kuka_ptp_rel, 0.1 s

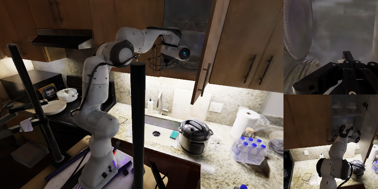R joints 0 13 -21 -93 100 133 -13, 793 -124 973, 90 42 -13, 11 7 99, 0. Camera -332 -444 1182, 77 43 -48, 49 -87 0

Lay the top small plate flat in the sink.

PTP_REL {A1 0.04, A2 0.01, A3 -0.05, A4 0.02, A5 0.00, A6 -0.01, A7 0.03}
